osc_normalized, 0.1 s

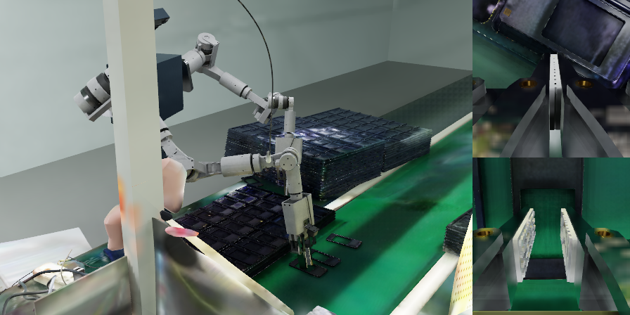R 655 -365 15, 20 -8 -98, -34 -94 1, 19. L 490 34 53, 7 -31 -95, -98 -19 -1, 0. Camera 936 -1739 849, -32 88 -34, 94 34 0

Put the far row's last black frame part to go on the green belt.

[0.004, 0.007, 0.042, 0.000, -0.006, 0.002, 0.78, 0.000, 0.000, 0.000, 0.000, 0.000, 0.000, 1.00]
